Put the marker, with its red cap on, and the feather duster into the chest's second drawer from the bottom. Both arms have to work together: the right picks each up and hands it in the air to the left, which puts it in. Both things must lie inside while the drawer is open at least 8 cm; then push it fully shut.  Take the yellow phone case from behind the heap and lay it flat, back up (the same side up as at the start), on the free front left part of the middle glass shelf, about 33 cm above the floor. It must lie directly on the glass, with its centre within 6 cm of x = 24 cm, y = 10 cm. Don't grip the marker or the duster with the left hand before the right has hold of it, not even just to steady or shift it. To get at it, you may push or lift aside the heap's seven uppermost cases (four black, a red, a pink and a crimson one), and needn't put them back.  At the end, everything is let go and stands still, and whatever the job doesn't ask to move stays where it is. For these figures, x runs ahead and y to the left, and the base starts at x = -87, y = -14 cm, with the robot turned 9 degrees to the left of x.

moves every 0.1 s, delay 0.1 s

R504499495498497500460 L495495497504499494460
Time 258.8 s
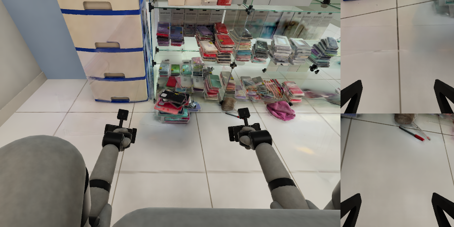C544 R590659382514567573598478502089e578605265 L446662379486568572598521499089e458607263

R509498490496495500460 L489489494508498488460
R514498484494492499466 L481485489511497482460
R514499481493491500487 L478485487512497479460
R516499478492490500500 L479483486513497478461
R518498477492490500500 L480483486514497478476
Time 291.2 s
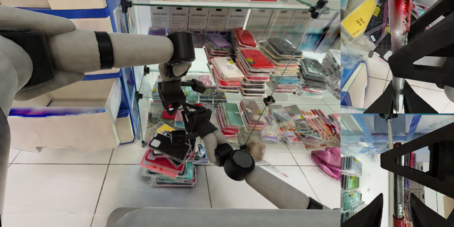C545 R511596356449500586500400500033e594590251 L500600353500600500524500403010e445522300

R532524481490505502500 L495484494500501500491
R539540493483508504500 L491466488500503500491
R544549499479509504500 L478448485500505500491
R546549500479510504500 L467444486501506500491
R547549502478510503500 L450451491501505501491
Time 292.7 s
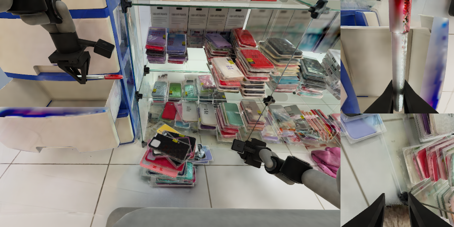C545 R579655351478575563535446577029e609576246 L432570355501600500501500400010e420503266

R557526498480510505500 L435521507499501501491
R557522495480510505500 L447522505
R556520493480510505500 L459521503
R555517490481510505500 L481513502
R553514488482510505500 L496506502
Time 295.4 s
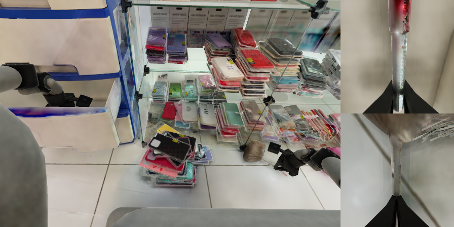C545 R624680342477596517559500580001e597579270 L405619359500600499499499400010e418526280

R501501498 L498515499500500500521
R500501498 L498508498500500500521
R501501499 L498503499500500500517
L497502499
R499501500 L497502499
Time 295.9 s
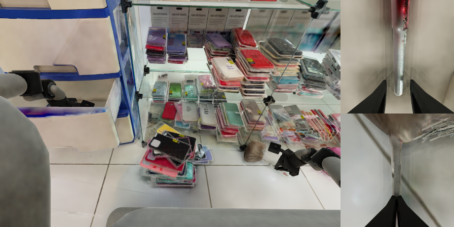C545 R624680342477596517560500580001e597579270 L405623359500600499499499400029e418529281

R499502499 L497502499
L498501500
R501492494503499500500
R503484487505498499500
R511484469509497496500 L500484500
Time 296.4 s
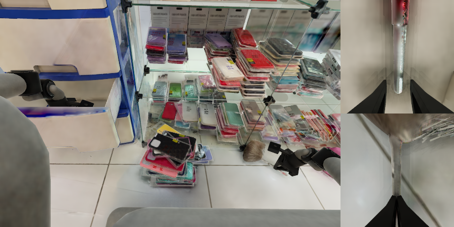C545 R622677341475595519558499581001e600577266 L404623359500600499499499400029e418528281

R517490454511497495500 L500466500
R504493449512495494500 L501445501
R491492454514494494500 L495435499e492472479
R473485471516493495500 L494434497e493474479
R466482482516493495500 L495435497
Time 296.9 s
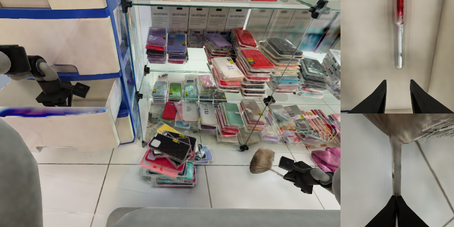C545 R621670325482590540551474582001e615564245 L406603360500600499497499400029e417520276

R452479497517493496500 L501438497500498500516
R444476506518493496500 L509437499501498500516
R440476513517493495500 L533456497501498500510
R439476516516494495500 L552474493
R440475521516495497500 L563493488499498499500
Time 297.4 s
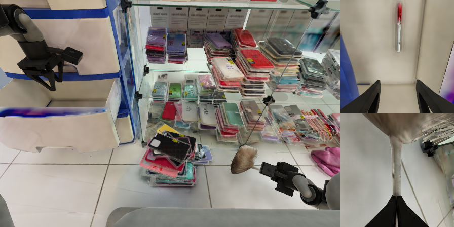C545 R596658327483577562537447576001e617556243 L413575359500600500500500400044e417509269

R437474523516495498500 L563500487499497499500
R439473524515495497500 L562502488500496500500
R439470525516495498500 L566503489500497500500
R439467527516495498500 L566507489500497500500
R440467526515495498500 L565509489499497500500
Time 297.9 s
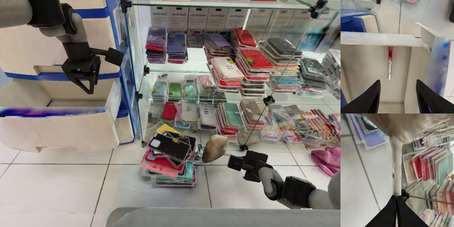C545 R567645339481560578526427563001e612569240 L444575353500600500506500400044e420504269

R440464526516495498500 L566511489499496500500
R442460526518495498500 L567511490499496500500
R444457524518494497500 L567513491499496500500
R446456523518494497500 L567512494499496500500e523517539
R450455521519494496500 L567509500499495499500e530521542
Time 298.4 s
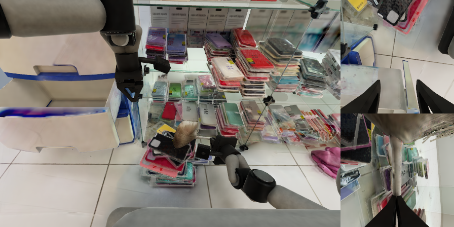C545 R538628350475538589515411542001e601584244 L475579349500600500515500401044e429506281

R451453518520494496500 L566510504499494499500
R455449513521493496500 L551506511499493500500
R458446510522493495500 L541501514499494500500
R467452506519494496500 L521500509499497500500
R474459503516495497500 L508501501
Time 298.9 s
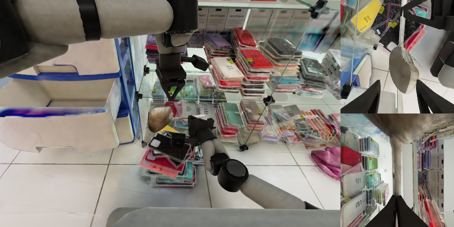C545 R516605357466510594502401512001e593590253 L500580353500600500524500403044e444513297

R487477501510497498500 L500502497
R495492500504499500500 L498501498
L498501499e501496498
L498502499
L498502500
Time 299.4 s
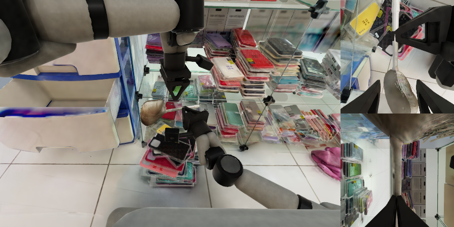C545 R511597358464502593500400502001e591590256 L502580353500600499524499403044e446513298

L500502499
L499502499
L499502499
hold
hold
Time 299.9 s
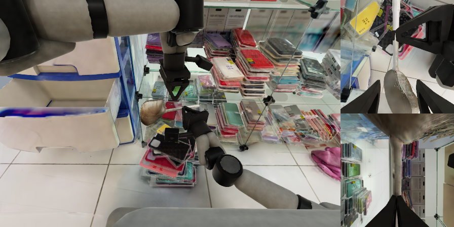C545 R511596358464501593500400501001e591590256 L501580353500600499524499403044e447512298

hold
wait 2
L503516501
L507531502
L508539500
L508535499
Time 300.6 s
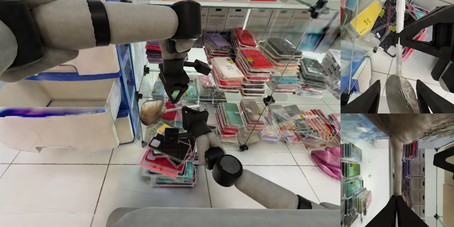C545 R511596358464501593500400501001e591590256 L502587354500600500524500403044e446516299

L504529500
L502528501
L502519500499499500460e503508503
L501509499499499500460e503501501
L503499501501500500470
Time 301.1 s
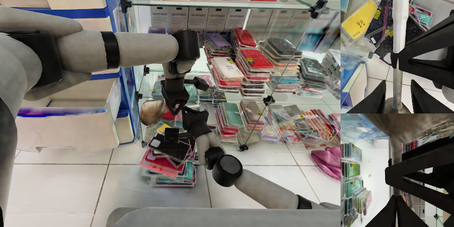C545 R511596358464501593500400501001e591590256 L502599354500600498525498403020e447524302

L504498501501501499491
L504498501
L504498501
L504499501
L503499501
L503499501
L503499501
L503499501
L502499500
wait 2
R499502499
R499502499
R499502500
R499502500
R499502499
R499502499
R499502499
R499502499
R499502499
R499502499
R499502499500499499534
R499502499500499499534
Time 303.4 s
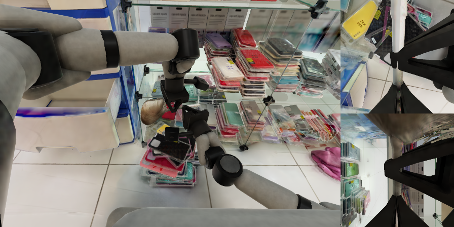C545 R511596358464500593500400500005e591590256 L503599354500600499525499403003e447524302

R499502499500500500525 L499503500
R501501501500500500506 L493506499499498502498
L493507498499498502498
L494506499
L495505499
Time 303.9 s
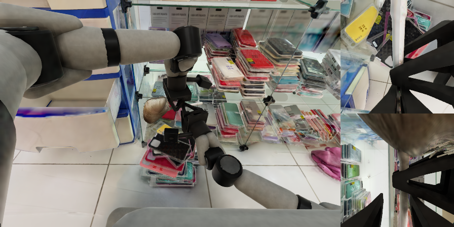C545 R510596357463500593500400500033e591590256 L504597354502600500524500403003e448523302

L496504500
L498502500
R506502488498500501500 L499502500
R511504475496499502500 L499502499
R508508486488496506500 L495484493500502500498
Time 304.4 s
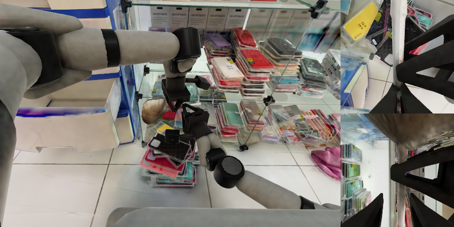C545 R512596355462501593500400501033e592589255 L503598354501600499525499403003e447522301

R502515502480494510500 L491465487500503500498
R499512514478493511500 L478447486500505500498
R497507515479492511500e507490514 L465441490502505500498e476446462
R498509512480493510500e506489514 L449449493501506500498
R501510511481495508500 L441457496501506500498
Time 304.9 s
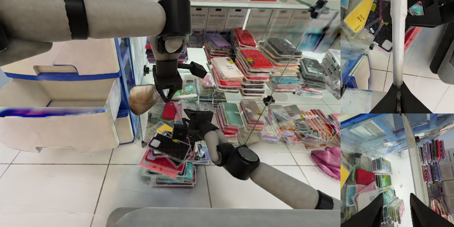C545 R512603356450524583516408536033e597585255 L494580348500600498517498401003e440508292

R503513510481497506500 L433468502501505500498
R503514509481497505500 L431477504501505500498
R504514509481498505500 L430487506501505500498
R506513509480498506500 L427492508501503500498
R509516506478499505500e502492512 L427499509500503500498
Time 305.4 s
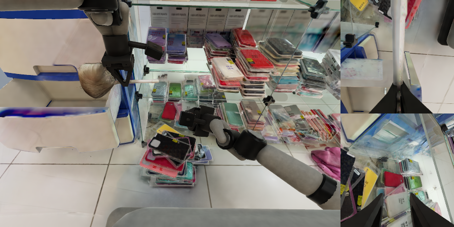C545 R514611360442544568522428566033e599582260 L463568351501600499506499400003e427499273

R513518506477500504500e503491512 L428504509499503500498
R522523503475502502540 L430510509499503500498
R531528501474504501540 L431510510
R541534492476505501539 L433514509500502500498
R550537487478506501520 L434518507
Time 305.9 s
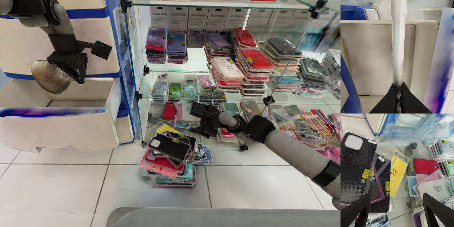C545 R524621360439564546528463589071e601578263 L429572357500600499501499400003e420503268

R555541482483505500509 L447519504499502500498
R554542479487504500500 L457518502
R545537482492503501500 L479509501
R538532488495502501500 L492502501
R527530497496500502500 L502498502
